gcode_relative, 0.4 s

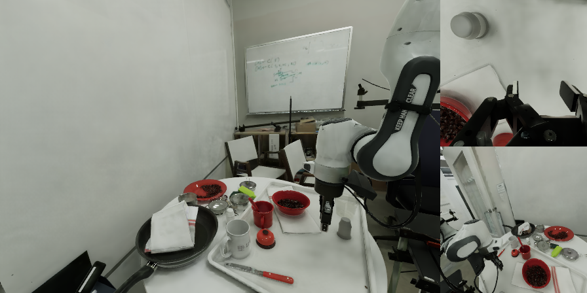R 414 -28 110, 3 0 -100, -9 100 0, 54. Camera 396 562 527, 55 -80 -25, -83 -55 -7

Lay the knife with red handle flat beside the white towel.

G91 G1 X29.7 Y52.0 Z-6.9 A-0.1 B-0.1 C2.6 S49.0
